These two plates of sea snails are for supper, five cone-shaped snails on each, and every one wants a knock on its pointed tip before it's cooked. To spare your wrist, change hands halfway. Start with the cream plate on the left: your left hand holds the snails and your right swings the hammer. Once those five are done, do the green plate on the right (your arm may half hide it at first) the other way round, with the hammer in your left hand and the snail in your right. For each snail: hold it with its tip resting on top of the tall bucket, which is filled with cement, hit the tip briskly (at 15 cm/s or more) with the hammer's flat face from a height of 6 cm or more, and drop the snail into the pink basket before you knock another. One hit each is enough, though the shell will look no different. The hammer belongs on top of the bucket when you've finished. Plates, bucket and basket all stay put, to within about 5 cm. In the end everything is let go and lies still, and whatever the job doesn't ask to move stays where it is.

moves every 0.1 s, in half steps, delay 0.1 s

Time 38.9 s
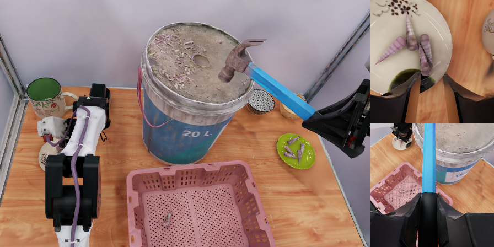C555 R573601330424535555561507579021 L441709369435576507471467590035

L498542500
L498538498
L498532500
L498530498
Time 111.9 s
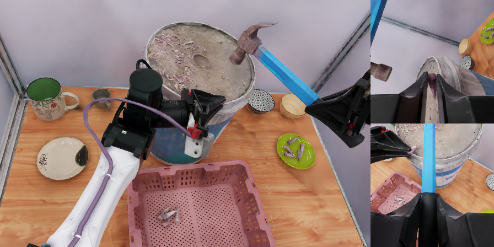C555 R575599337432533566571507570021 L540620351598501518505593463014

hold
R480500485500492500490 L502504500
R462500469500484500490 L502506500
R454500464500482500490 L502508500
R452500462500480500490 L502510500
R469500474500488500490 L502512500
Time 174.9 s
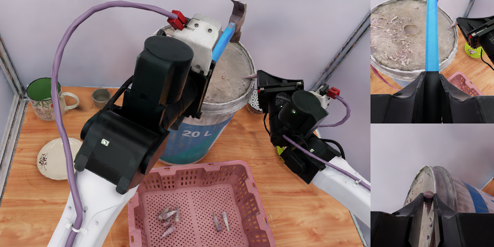C555 R568623380512500599542590494014 L521600344547526584588492453021

R500514502 L550498468500514500490
R500516502 L542494471502512500490
R500516502 L531494476502510500490
R500516502 L516494484
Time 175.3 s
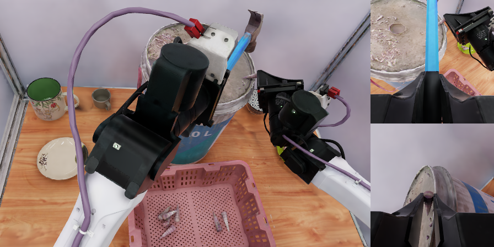C555 R568623380512500599543590495014 L528600340552527581585492448021

R500516502 L509494491
R500518502 L510540499489502505490
R500518502 L515586508478502511490
R500518502 L515630510467502518490
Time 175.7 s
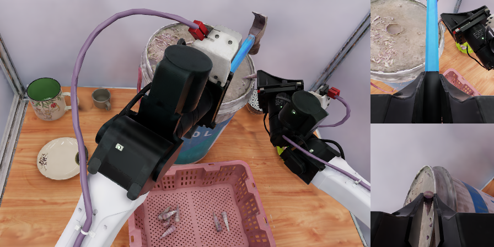C555 R568623380512500599543590495014 L529602340553528580584493447021

R500518502 L513656506461502523490
R500518502 L507562495483502510490
R500518502 L504462486506502497490
R499498496493498495490 L497410473517502490490
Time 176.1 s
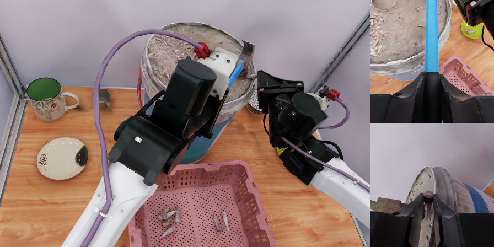C555 R568623380513499599542591496014 L530617343551540576585492448021

R501480490489498493490 L492384467524502487490
R503468480489496491490 L497406473520502488490
R504458472491496491490 L501444480511502493490
R507452463497494494490 L504480486
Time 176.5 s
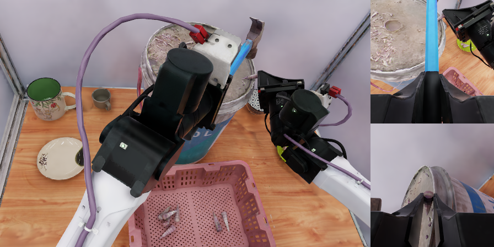C555 R568623379513502599545589492014 L529602341553528580585493447021

R508446453499492494490 L505498489
R509440445501490494490 L505498489
R510438441503488494490 L505500489
R510438441506488497490 L505498491
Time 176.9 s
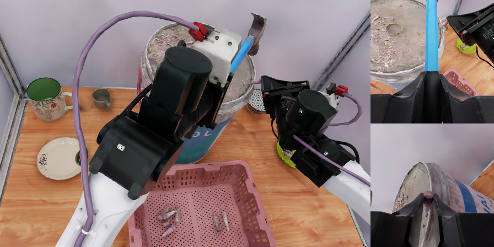C555 R570622374511508599552585488015 L529601340553527580584493447021

R508438440508486499490 L505500495
R508442440510486501490
R508442440512484502490 L501504504
R508440437514482502490 L501506506
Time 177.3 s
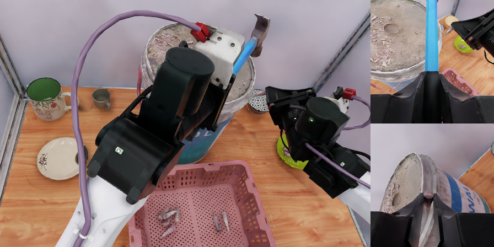C555 R572624367508513599561578485015 L529600338554527580584493446021

R511436431514482502490 L501506506
R509448414513476496490 L499504504
R508464402509470489490
R504500388505460476490
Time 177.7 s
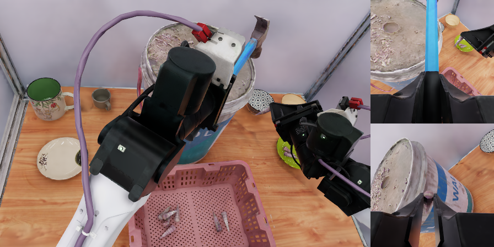C555 R574628356501518598570570487014 L530601339554528579584493446021

R499524383500452466490
R486546391499446460490
R474558402495442457490
R462564421495440457490
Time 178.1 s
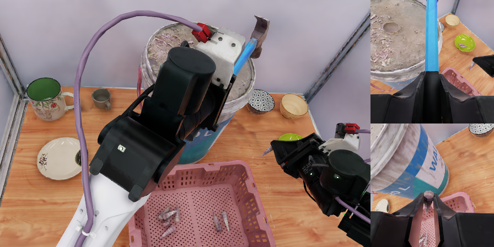C555 R577641338485528595587549499014 L530601339554528579584493446021

R454566432495440457490
R444564447497440461490
R437562456499438464490
R425562470498438467490
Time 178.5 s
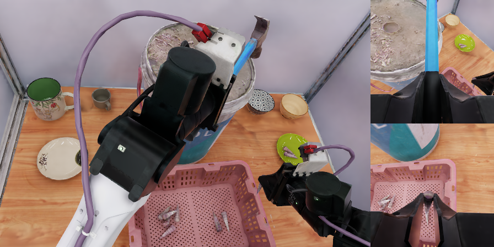C555 R574662325472548583596519522014 L530601339554528579584493446021

R414566481498436469490
R406576490497438473490
R400582497497438477490
R402560508500448488490
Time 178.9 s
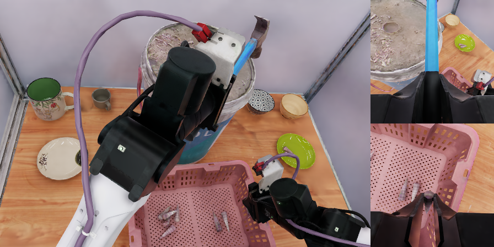C555 R569684319467569565587495549014 L530601339554528579584493446021

R403538518502458500490
R414492525510474515521
R424460531515486528521
R431440532518494535519
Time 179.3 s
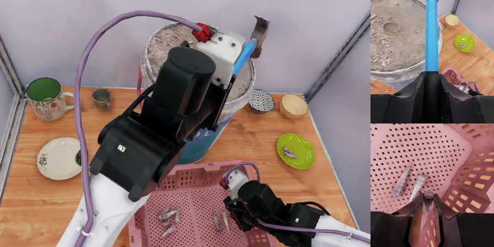C555 R565700316469581550573486567024 L530601339554528579584493446021

R433436532518498536500
R437436532518500535500
R440438531518502535500
R444440531516502532500
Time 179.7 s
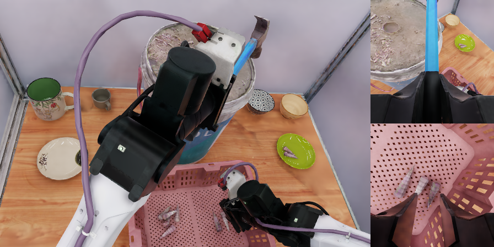C555 R563699316467580550572487569034 L530601339554528579584493446021

R448442528514502530500
R457448525513502526500
R465456522511502522500
R478470515508502513500
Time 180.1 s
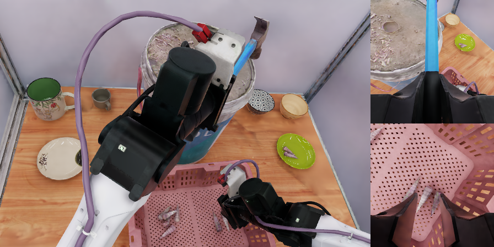C555 R558695319460574553573490568034 L530602339554529579584493446021

R489486509503502506500
R498498504
R502504500
R504508499
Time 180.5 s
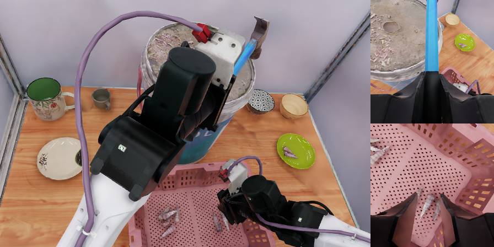C555 R556691320456570556574493567034 L530602339554529579584493446021

R504508499
R504508499
R504508499
R504508499
R504506499
R504506499
R504506499
R531488498495498489500
R555470497492498483500
R574452503490498481500
R583438511492498481500
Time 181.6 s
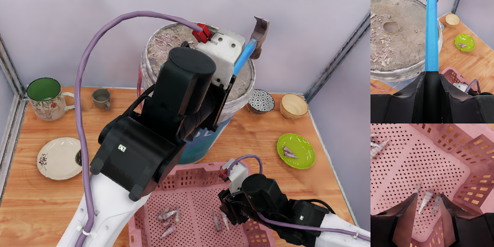C555 R558690320459573554573491568034 L530602339554529579584493446021

R598442521492500483500
R608454524488500480500
R624474542486506480494
R630484555486510482494
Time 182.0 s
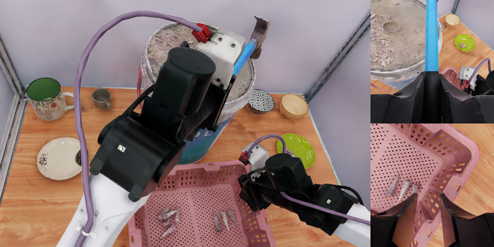C555 R571680327465576555576489564033 L530601339554528579584493446021

R631502567488512486495
R626520574485512488500
R615538577481506490500
R607544580479502491500
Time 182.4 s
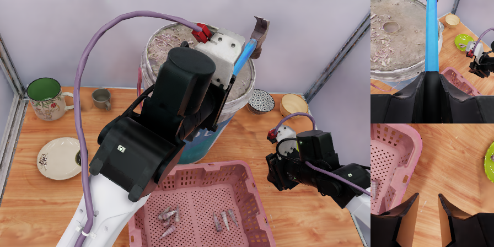C555 R593680340478581555584487553029 L530601339554528579584493446021

R598546585479496493500
R594546588478490495500
R583548595476482497500
R576550598472476498500
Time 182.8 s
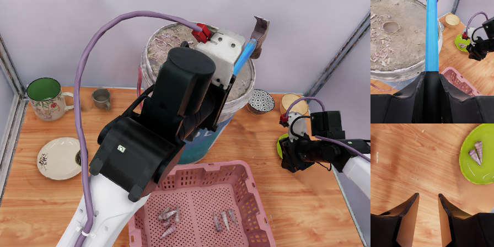C555 R610687356484587546586489550029 L530601339554528579584493446021

R562552599471468502500
R553554593471462504500
R537548571473460507500
R526542552475462507500
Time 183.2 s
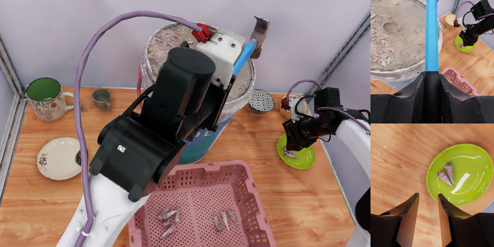C555 R621696377481592536580493559029 L530601339554528579584493446021

R515534526475466509500
R509530511477468509500
R506534499477472509500
R507540489477474509500
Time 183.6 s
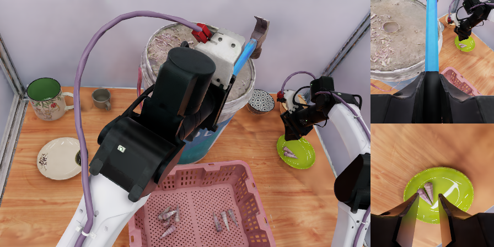C555 R623701389476593527571497571029 L530601339554528579584493446021

R505540476479480509500
R504540470483486510500
R502524466487492508500
R502514472489496509500
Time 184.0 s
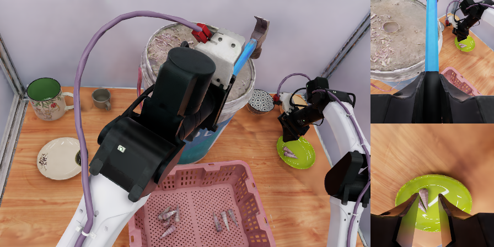C555 R624707390473594520565502576029 L530601339554528579584493446021

R501510474491496507500
R501502480493498507500
R503502478493498507500
R501502478493498507500
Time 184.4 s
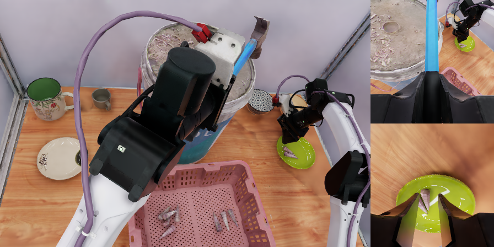C555 R624708389473594519564503577029 L530601339554528579584493446021

R503502480493498507500
R502498484496498503500
R499492490
R497492492
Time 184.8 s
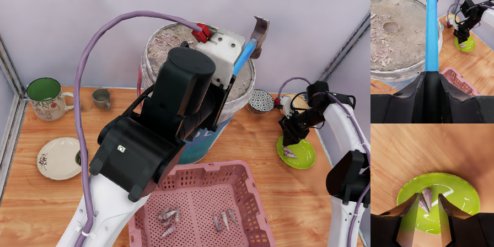C555 R625709387470594516563507577029 L530601339554528579584493446021

R497490496
R498486500
R498484502
R498486504
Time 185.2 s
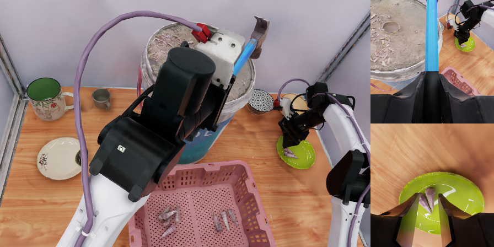C555 R624710386470594514563508577029 L530601339554528579584493446021

R498490504
hold
hold
hold
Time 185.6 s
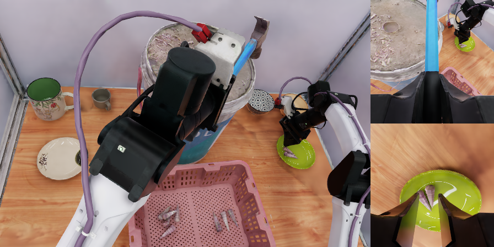C555 R624708386470594516563507577029 L530601339554528579584493446021

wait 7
R498512500496502498500
R494524499493502493500
R494534499495502493500
R494546497495502495500
R494558497492502497500
R499562496494502497500
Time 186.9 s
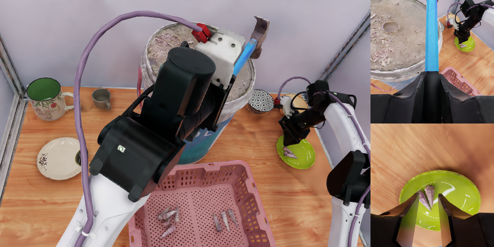C555 R624709386471595515563507577029 L530601339554528579584493446021

R498552502
R498554500
R498540502
R498534504
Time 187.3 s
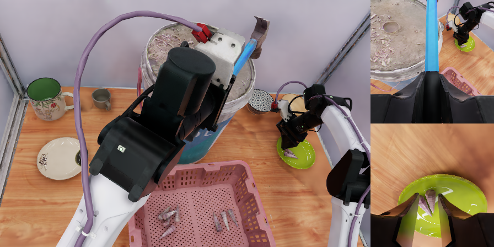C555 R624712386472595515563507577029 L530601339554528579584493446021

R504536497
R511536493496504498500
R514538488494504497500
R516532488
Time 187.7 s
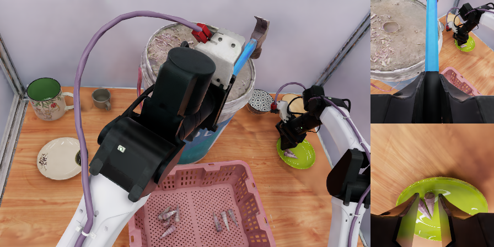C555 R624714386472595514563507577029 L530601339554528579584493446021

R511522493
R510516497
R510512499
R510512499
